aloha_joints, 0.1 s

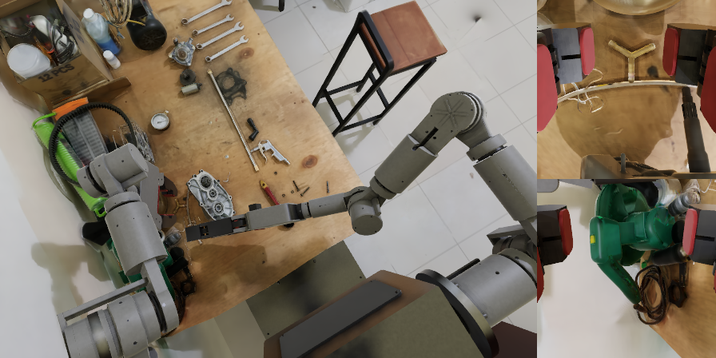R joints -7 88 133 105 138 42 -138, 385 194 165, 29 89 -34, -11 -32 -94, 106. L joints -31 111 114 -43 148 82 -62, 532 274 42, -1 -1 -100, 86 -52 0, 72. Camera 292 40 1056, 15 -9 -98, -49 -87 1
[-0.534, 1.944, 1.981, -0.753, 2.582, 1.437, -1.082, 0.68, -0.114, 1.536, 2.329, 1.825, 2.411, 0.739, -2.413, 1.00]

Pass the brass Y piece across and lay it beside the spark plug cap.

[-0.534, 1.954, 1.983, -0.763, 2.582, 1.424, -1.084, 0.66, -0.114, 1.536, 2.329, 1.825, 2.411, 0.739, -2.413, 1.00]
